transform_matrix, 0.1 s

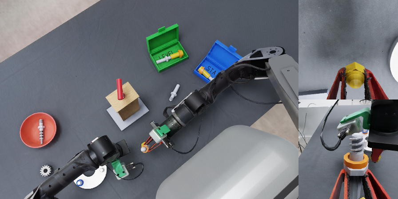R 269 29 121, -1 95 -31, 100 0 -3, 13. L 333 132 48, 0 -1 -100, 24 97 -1, 24. Camera 222 61 919, 21 -17 -96, -63 -77 0
right matrix: 0.031 0.999 -0.008 0.269 0.313 -0.002 0.950 0.029 0.949 -0.032 -0.312 0.121; gripper: 0.013
left matrix: -0.972 0.236 0.000 0.333 0.236 0.972 -0.014 0.132 -0.004 -0.014 -1.000 0.048; gripper: 0.024

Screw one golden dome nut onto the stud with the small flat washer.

right matrix: 0.052 0.998 -0.042 0.248 0.329 0.023 0.944 0.035 0.943 -0.063 -0.327 0.110; gripper: 0.000
left matrix: -0.997 -0.076 0.020 0.333 -0.077 0.995 -0.061 0.131 -0.015 -0.062 -0.998 0.073; gripper: 0.009
